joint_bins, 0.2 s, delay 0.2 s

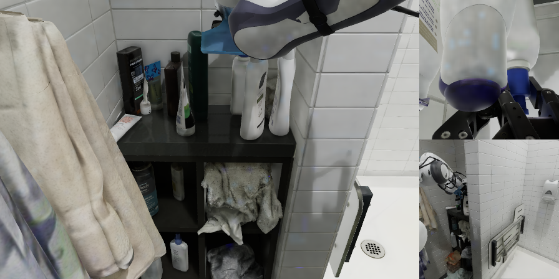R joints 26 47 -8 -64 -42 135 74, 851 232 180, 63 -33 -70, 46 89 0, 29. Camera 137 488 397, 82 -19 -54, -23 -97 0

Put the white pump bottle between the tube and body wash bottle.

132 121 129 120 126 130 128 0
